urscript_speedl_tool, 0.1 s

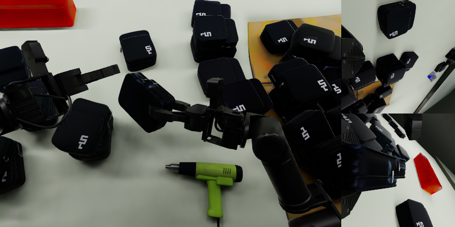R -43 616 286, -83 37 42, 56 61 56, 72. L -163 511 355, 57 52 64, 76 -62 -17, 0. Camera 779, 0 92 39, 100 0 0

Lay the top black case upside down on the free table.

speedl(in_tool([0.032, -0.013, 0.086, -0.13, 0.13, 1.12]), a=5) # right
rq_move(179) # right
speedl(in_tool([0.000, 0.000, 0.000, 0.00, 0.00, 0.00]), a=5) # left
rq_move(255) # left
